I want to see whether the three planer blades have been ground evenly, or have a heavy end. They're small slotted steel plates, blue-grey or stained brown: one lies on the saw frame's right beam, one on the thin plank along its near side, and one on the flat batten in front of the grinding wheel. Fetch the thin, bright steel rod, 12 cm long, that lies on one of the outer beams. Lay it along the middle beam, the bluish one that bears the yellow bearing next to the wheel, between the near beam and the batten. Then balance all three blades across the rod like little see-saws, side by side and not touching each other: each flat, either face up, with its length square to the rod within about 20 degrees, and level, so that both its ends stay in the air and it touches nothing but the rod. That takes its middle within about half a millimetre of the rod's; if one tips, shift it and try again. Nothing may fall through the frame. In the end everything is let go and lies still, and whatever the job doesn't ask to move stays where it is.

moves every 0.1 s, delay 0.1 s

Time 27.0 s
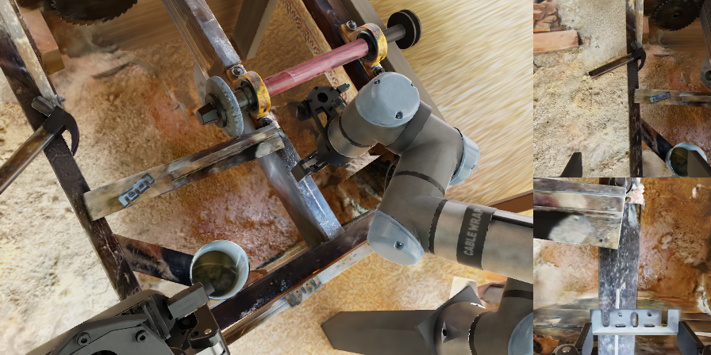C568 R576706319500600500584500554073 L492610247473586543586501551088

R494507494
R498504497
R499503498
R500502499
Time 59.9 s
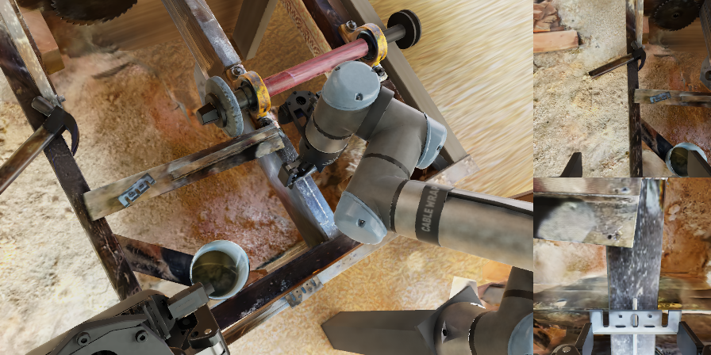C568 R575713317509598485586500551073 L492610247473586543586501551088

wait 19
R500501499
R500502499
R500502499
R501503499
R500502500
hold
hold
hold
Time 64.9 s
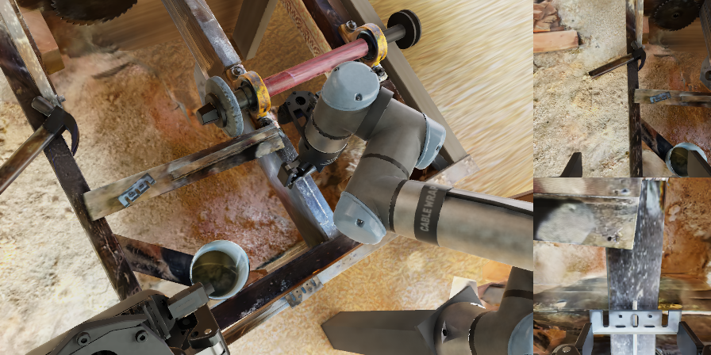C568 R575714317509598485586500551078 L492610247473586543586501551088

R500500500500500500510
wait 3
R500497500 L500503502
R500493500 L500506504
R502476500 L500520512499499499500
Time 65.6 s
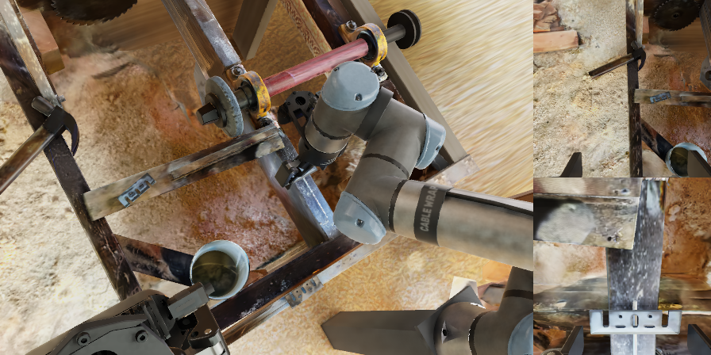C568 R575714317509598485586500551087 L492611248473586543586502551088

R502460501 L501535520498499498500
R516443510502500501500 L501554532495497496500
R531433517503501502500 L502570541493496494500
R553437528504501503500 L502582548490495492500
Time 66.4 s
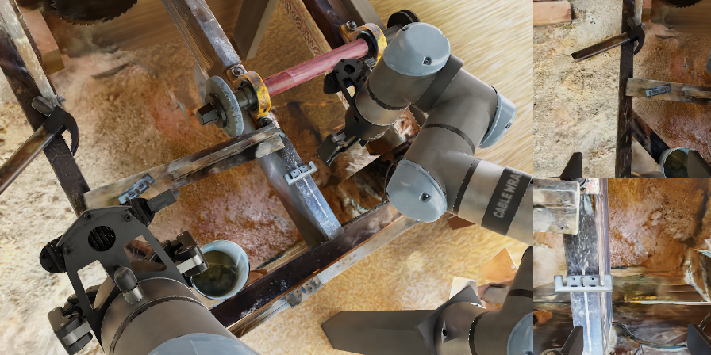C568 R594691327506599489586500551087 L492641266480593531583499556088

R594469547507500504500 L505596556485492489500
R595470547507500504500 L505596556485492489500
R595470546506500503500 L504596556485492489500
R591472544505500503500 L504595556486492489500
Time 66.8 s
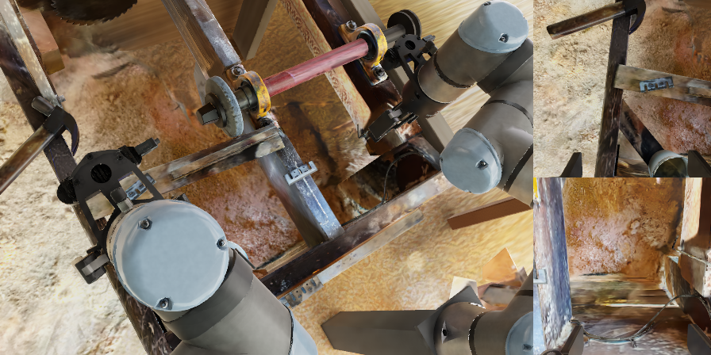C568 R616684338503600495586500551087 L493664279488598518579499562088

R586473542505501502500 L504595556486492490500
R572476536504501502500 L503590553488493491500
R560480530503500502500 L503585551489494492500
R543485521 L503572543491495493500
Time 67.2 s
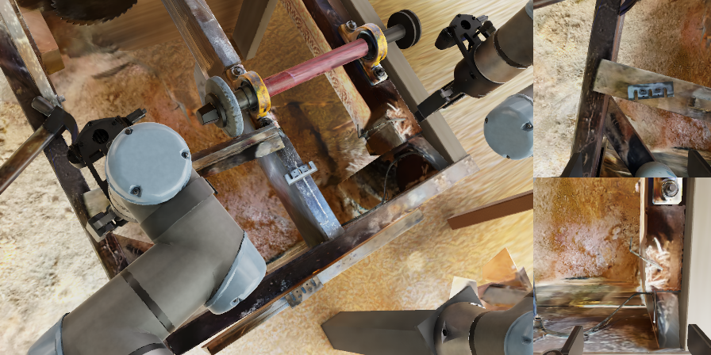C568 R636678348501600498586500551087 L494686292495600506574499567088

R529489514 L502560536493496495500
R518493509 L502543525496498497500
R509496505 L501529517497499498500
R505498503 L501517510
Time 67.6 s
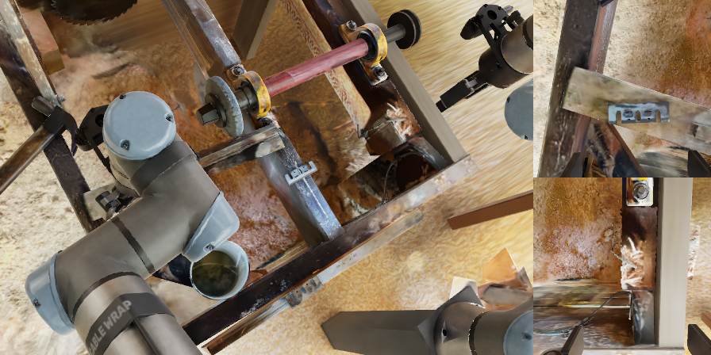C568 R642676351500600499586500551087 L495699300499600501572500569088

R502498501 L500509506
L500505504
L500502502
hold
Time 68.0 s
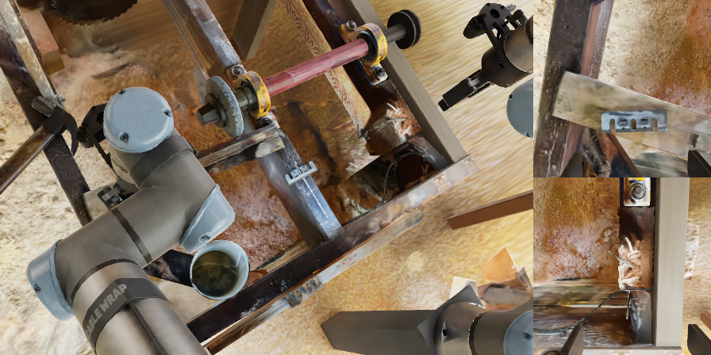C568 R643676351500600499586500551087 L495702301500600500572500569088

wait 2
L499502501
L499505501501499500500
L499511502501499499500
L499517503501498498500
L500523503501498497500
L499527503501498497500
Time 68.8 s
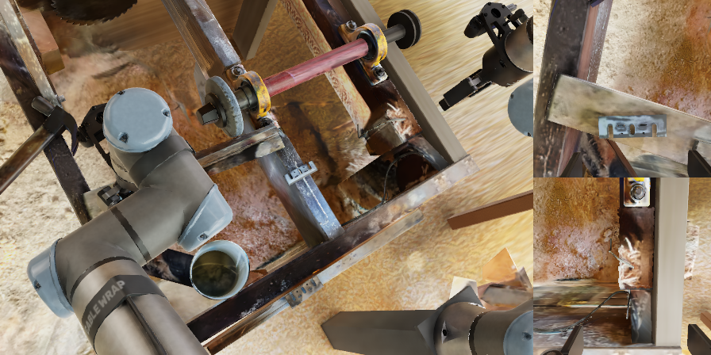C568 R643675351500600499586500551087 L495704303501600501572499570088

L499528502501498498500
L499527502501498498500
L500524501
L500520500
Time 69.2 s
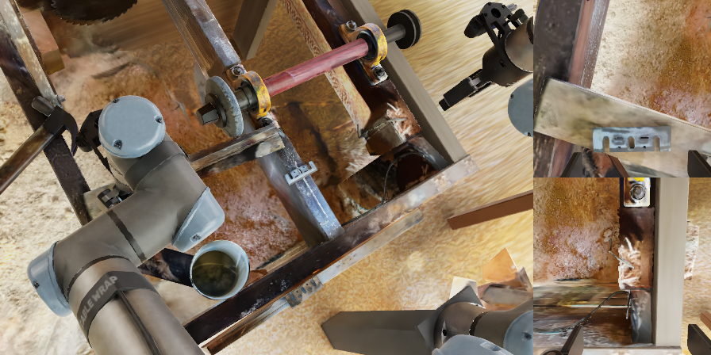C568 R643675351500600499586500551087 L494711303502600501571497571088

L500515499
L500510499
L500506499
L500504499
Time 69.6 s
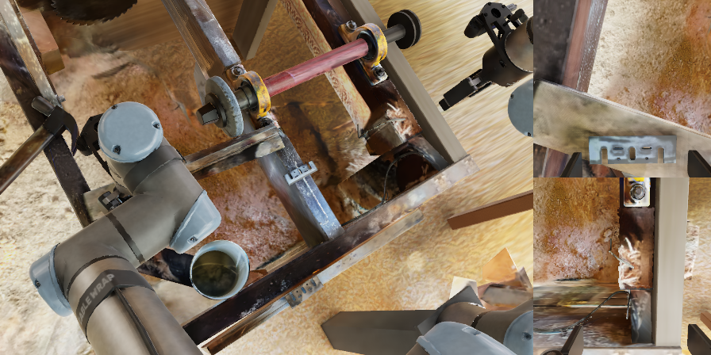C568 R643675351500600499586500551087 L494714304503600502570497571088

L500502498
L500502498
L500501498
hold
hold
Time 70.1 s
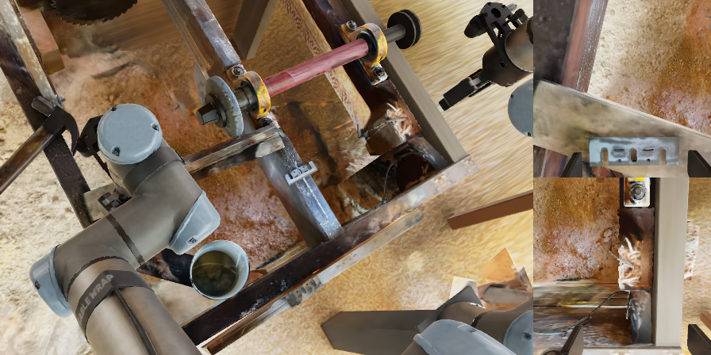C568 R643675351500600499586500551087 L494715303503600502570497571088

hold
L500500500500500500478
L500499501500500500478
L500499501500500500478
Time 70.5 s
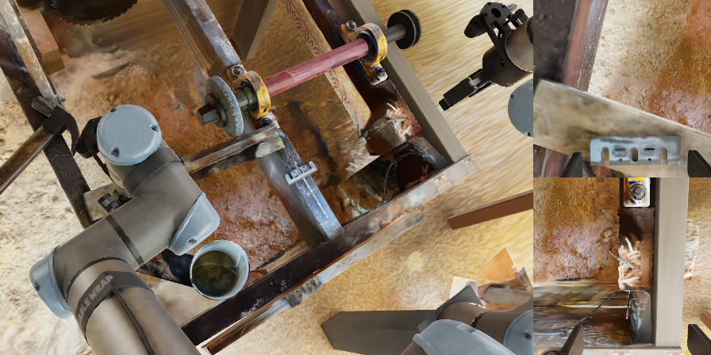C568 R643675351500600499586500551087 L494715303503600502570497571088

hold
L500499500500500500492
L501497500500500500493
L500497501500500500493
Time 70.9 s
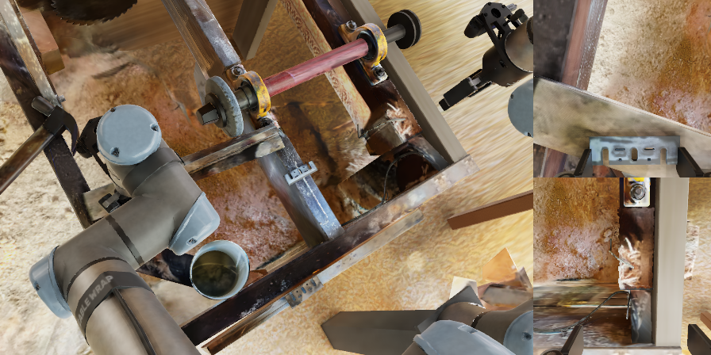C568 R643675351500600499586500551087 L494715303503600502570496571072

L500497501500500500493
L500498501
L500498501
L500498501
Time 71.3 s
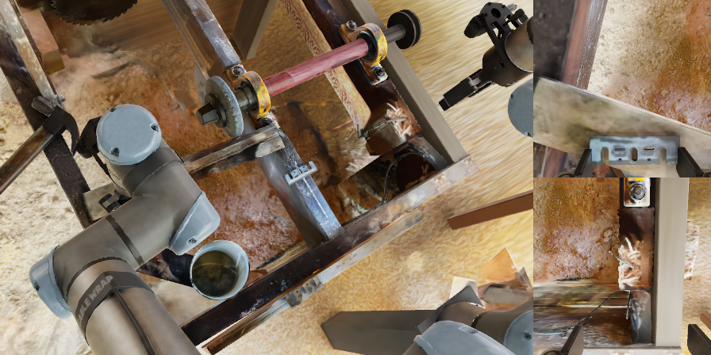C568 R643675351500600499586500551087 L494714303503600502570496571072

L500498501
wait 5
L500497500
L500494500
L507479500500501500487
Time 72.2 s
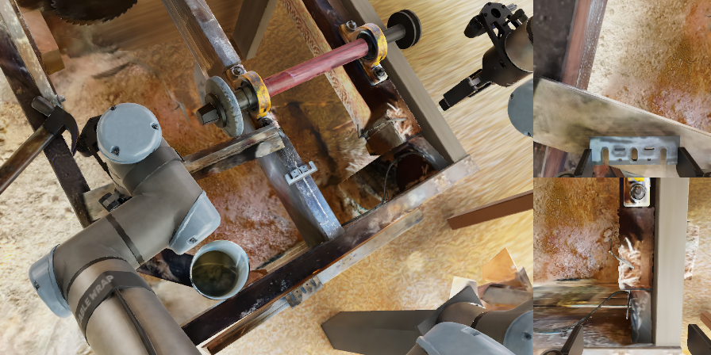C568 R643675351500600499586500551087 L495713303503600502570496571072

L514466501
L539464502500503501490
L562467504500505501490
L583478505499506501490
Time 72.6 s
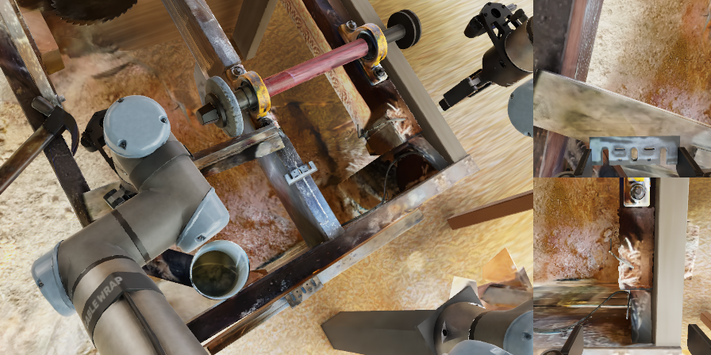C568 R643675351500600499586500551087 L500706304503600502571496570072

L597488504499508501490
L604494504499508501490
L608498504499509501490
L609500504499509501490
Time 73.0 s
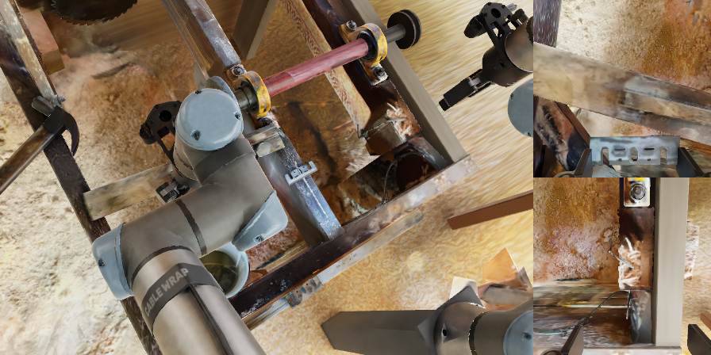C568 R643675351500600499586500551087 L523703306502600501576498565072

L610500504499510502490
L610502504499509502490
L610503504499509502490
L604507504500508501490
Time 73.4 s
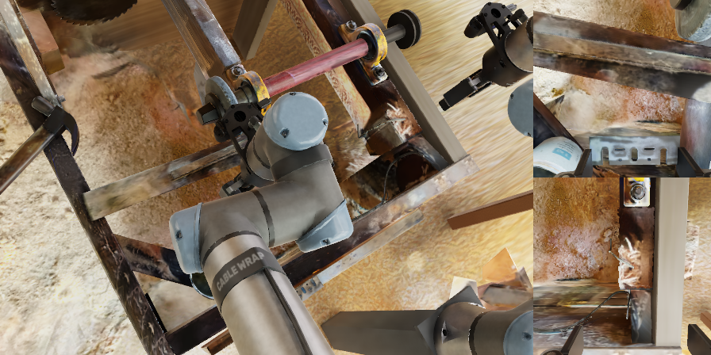C568 R643675351500600499586500551087 L550703307501600500581499559072

L598511504500507501490
L581514504500506501490
L567516503500505501490
L547514502499503501490
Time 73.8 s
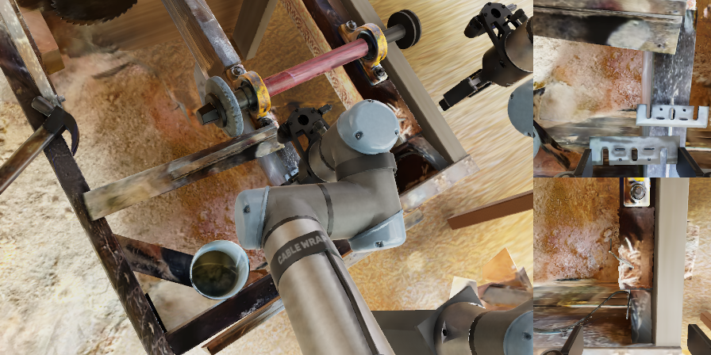C568 R643675351500600499586500551087 L573705308500600500584500554072

L531511502
L518508501
L509505501
L504503500
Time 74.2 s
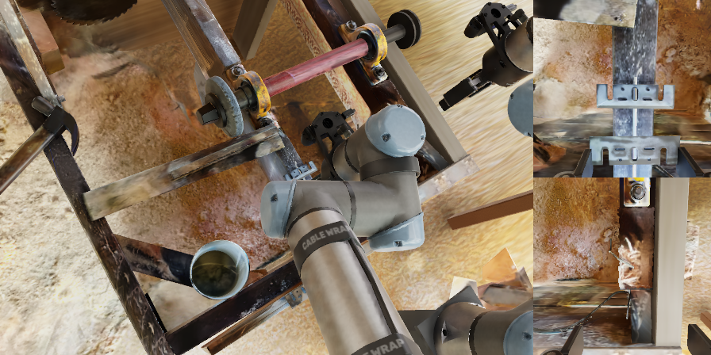C568 R643675351500600499586500551087 L580707308500600500585500553072

L502502500
L501502500
hold
hold
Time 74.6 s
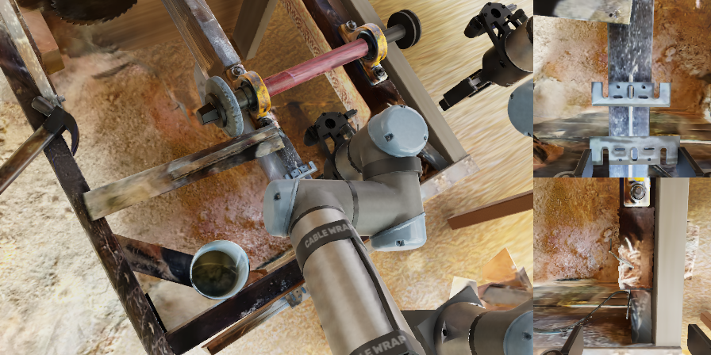C568 R643675351500600499586500551087 L581707308500600499585500553072

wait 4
L499502500
L499504500
L499508499
L499512498
L499515497500501500490
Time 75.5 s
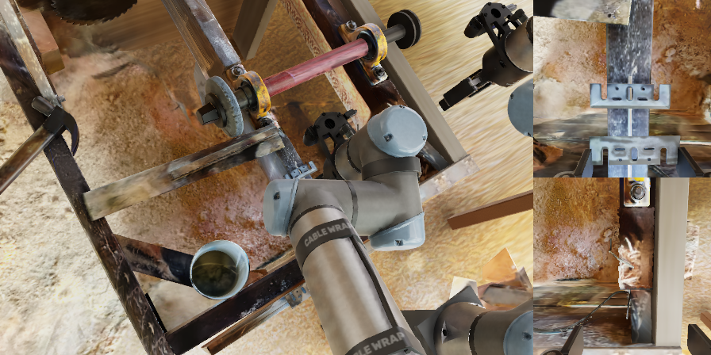C568 R643675351500600499586500551087 L581709309500600500585500553072

L499516497
L500515497
L500513498
L500510498
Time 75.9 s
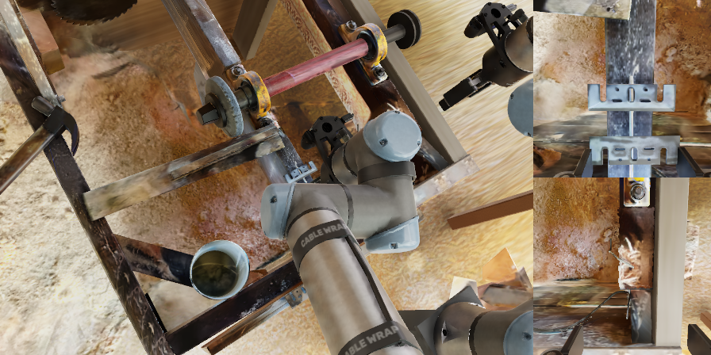C568 R643675351500600499586500551087 L580712308500600500585500553072

L500507498
L500504498
L500503499
L500502499
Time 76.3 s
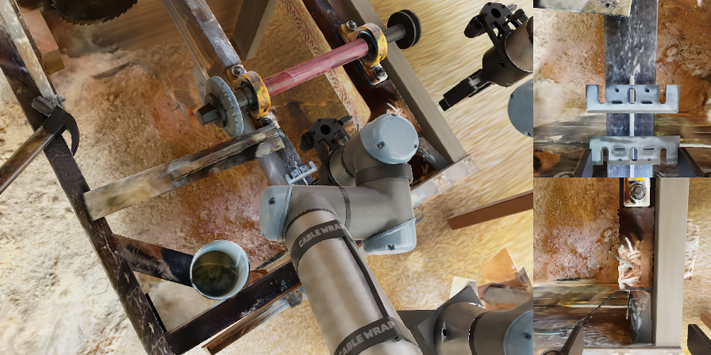C568 R643675351500600499586500551087 L580713308500600500585500553072

hold
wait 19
L500500500500497500490
L500500500500492500490
L500500500500490500490
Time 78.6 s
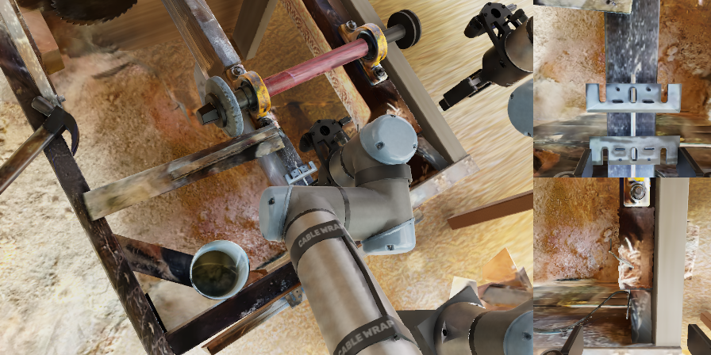C568 R643675351500600499586500551087 L580714308500600500584501553072

L500500500500491500490
L500500500500493500490
L500500500500496500490
hold
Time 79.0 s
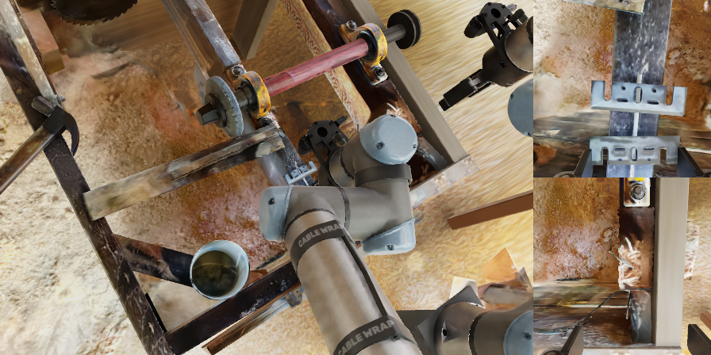C568 R643675351500600499586500551087 L580714308500600500580501559072

hold
hold
L500500500500500500516
L500500500500500500516
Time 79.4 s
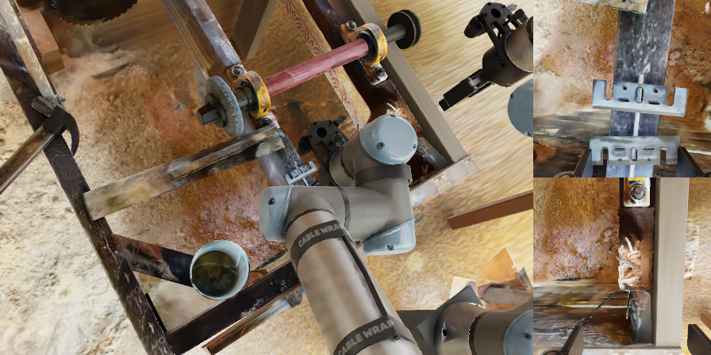C568 R643675351500600499586500551087 L580714308500600500580501560072

L500500500500500500516
L500500500500500500516
L500500500500500500508
hold
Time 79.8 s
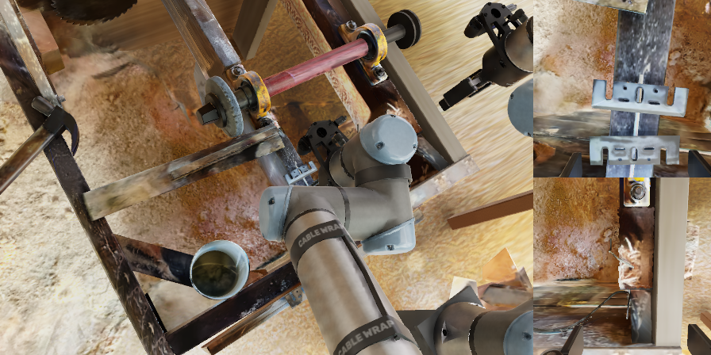C568 R643675351500600499586500551087 L580714308500600500580501560088

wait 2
L500497500
L500493500
L500476499
L500460498
L497446481500501500500
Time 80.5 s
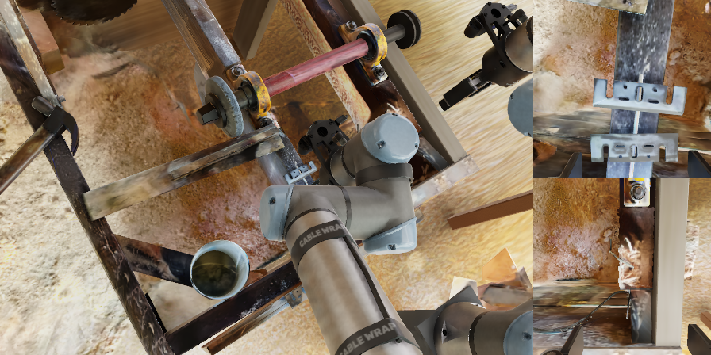C568 R643675351500600499586500551087 L580711308500600499580501560088

L494437464500502500500
L490448440
L487462419500503500500
L485477405500503500500
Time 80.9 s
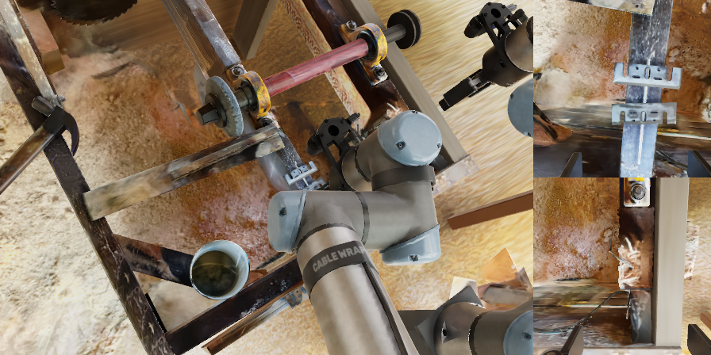C568 R643675351500600499586500551087 L579697298500600500581500559088

L485488398500504500500
L485494399500503500500
L486498403500503500500
L488500417
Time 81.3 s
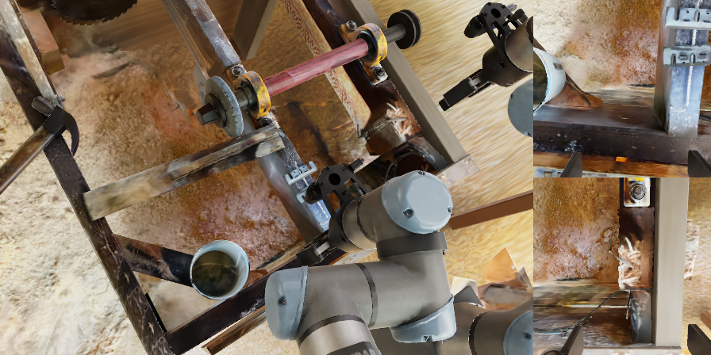C568 R643675351500600499586500551087 L575693274500600500582500557088

L490501430
L493502450
L495502466
L497502480
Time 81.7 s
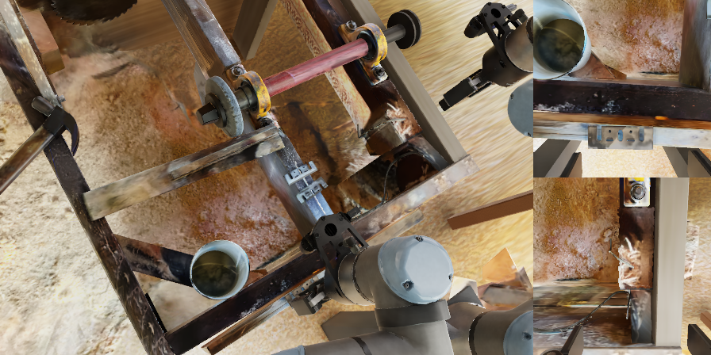C568 R643675351500600499586500551087 L573693260500600500583500556088

L498501489
L499501494
L499501496
L500501498
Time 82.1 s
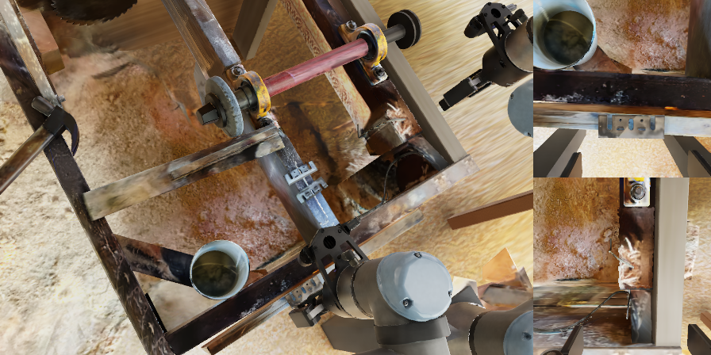C568 R643675351500600499586500551087 L572693257500600500583500556088

L500501498
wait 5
L500503501500500499500
L500506501
L500512501499501497500
L500518502499501496500
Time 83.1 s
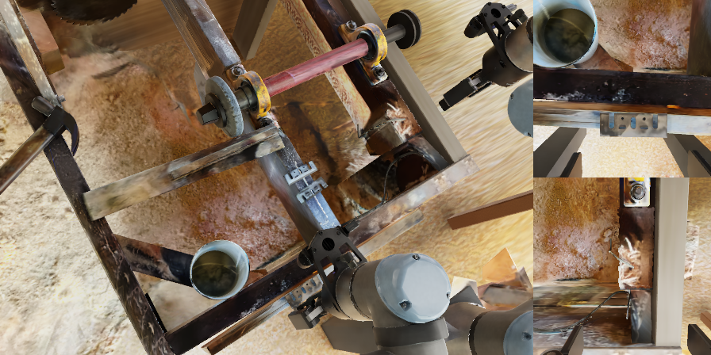C568 R643675351500600499586500551087 L572694256500600500583500556088

L500523502498501496500
L500527502498501495500
L501527502498500496500
L501526501499500496500
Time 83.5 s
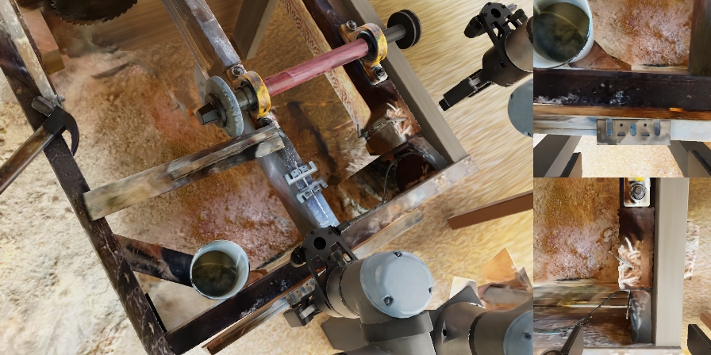C568 R643675351500600499586500551087 L572700256504600498583498555088

L501521501
L501518501
L500512501
L500509501
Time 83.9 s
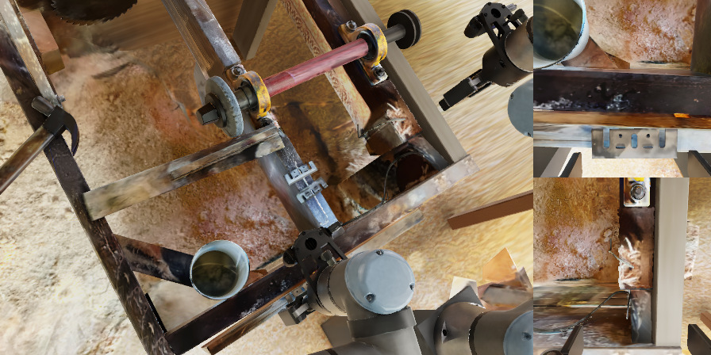C568 R643675351500600499586500551087 L572705257506600498583497555088

L500505500
L500503500
hold
hold
